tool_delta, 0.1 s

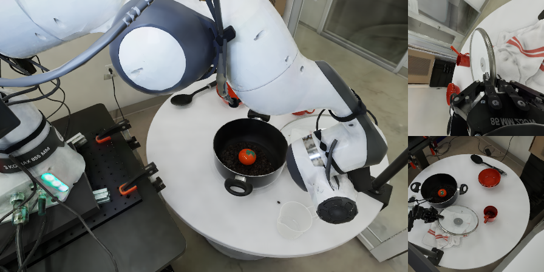R 347 600 458, 31 50 81, 22 79 -57, 15. Camera 690, -2 75 66, 100 3 0

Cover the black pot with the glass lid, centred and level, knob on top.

R533436470488490504485
